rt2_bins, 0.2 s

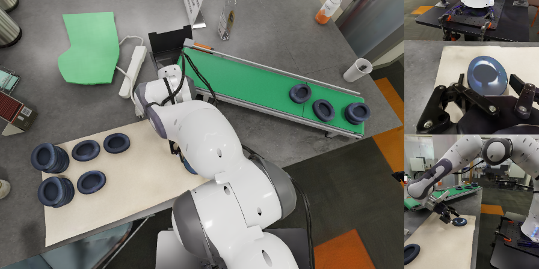R 458 159 27, -78 -28 -56, -33 94 -1, 88. Camera 291 202 818, 32 -9 -94, -1 -100 9

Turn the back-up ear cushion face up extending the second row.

0 123 127 127 128 130 128 0
